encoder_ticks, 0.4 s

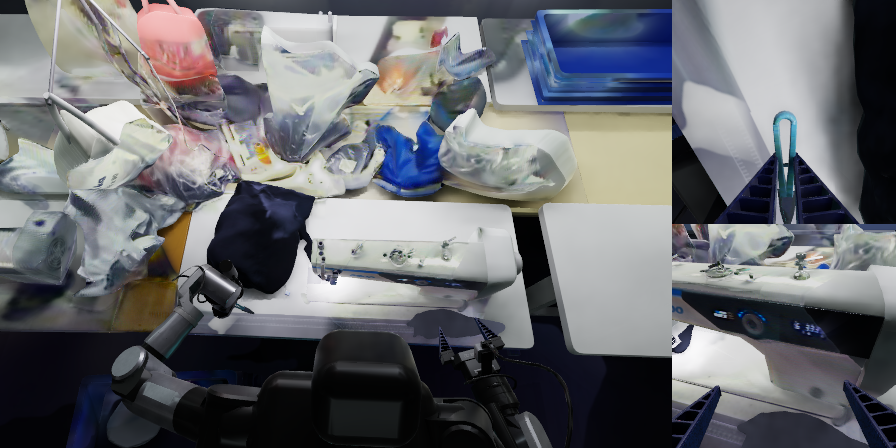R joints 65 -45 -12 -138 6 -15 -46, 240 -311 221, 92 27 -29, 28 -96 0, 103. L joints -21 64 -29 -101 56 81 -10, 318 377 38, 5 14 -99, 93 -36 -1, 15. Camera 61 6 1283, 41 3 -91, 3 -100 -2
2790,1532,1911,477,2116,1881,1522,103,1806,2779,1722,897,2680,2971,1934,15

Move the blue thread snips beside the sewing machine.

2790,1532,1911,477,2116,1881,1522,103,1791,2713,1688,798,2611,3045,1822,8
